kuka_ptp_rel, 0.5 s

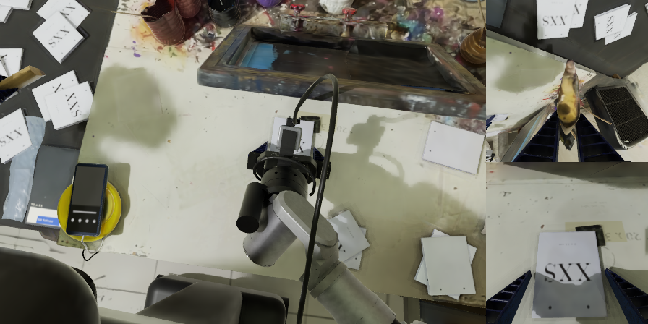R joints -13 -38 47 -110 11 59 -25, 387 -185 16, 71 1 -71, 2 -100 1, 103. L joints 13 64 16 -115 79 54 -43, 385 363 194, 56 -27 -79, 72 62 30, 21. Camera 175 -177 875, 19 10 -98, 16 -98 -7

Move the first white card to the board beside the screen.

R: PTP_REL {A1 -0.02, A2 -0.42, A3 -0.07, A4 -1.10, A5 -0.41, A6 0.70, A7 -0.15}
R: GRIP(76.4)
L: GRIP(0.0)
